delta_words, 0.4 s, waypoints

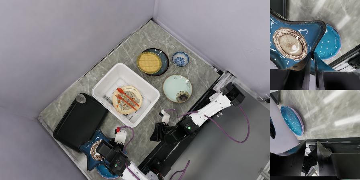R 108 996 28, -68 73 4, 73 67 12, 29. L -121 954 -45, -15 94 31, 96 22 -19, 8. Camera 1119, 0 95 30, 100 0 0

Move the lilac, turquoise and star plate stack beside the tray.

R right 42 up 53 away 122 tipnear 2 cw 12 tipleft 5 close 1 L right 48 down 35 near 32 tipaway 3 ccw 25 tipright 3 close 8
